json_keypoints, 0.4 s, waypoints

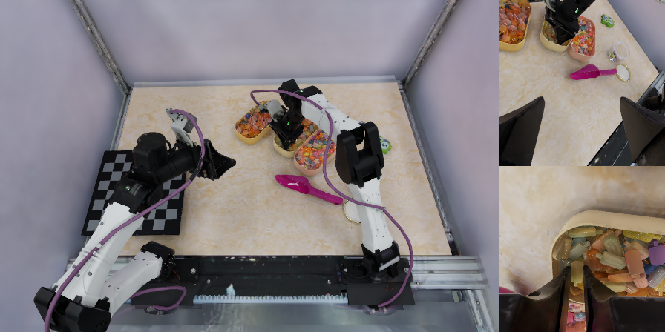R 428 -74 43, 9 31 -95, 77 -62 -13, 14. L 240 125 273, 63 -72 -29, -57 -68 47, 86. Camera -171 20 953, 49 3 -87, 1 -100 -4
{"right": {"points": [416.5, -111.7, 156.5, 414.5, -63.7, 45.3, 440.9, -84.8, 40.9]}, "left": {"points": [165.0, 211.6, 307.9, 210.3, 89.0, 298.1, 270.3, 160.7, 248.6]}}

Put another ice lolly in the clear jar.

{"right": {"points": [387.5, -146.1, 235.6, 403.2, -94.7, 127.5, 424.5, -111.8, 125.9]}, "left": {"points": [165.0, 211.6, 308.1, 210.2, 88.9, 298.3, 270.3, 160.6, 248.8]}}
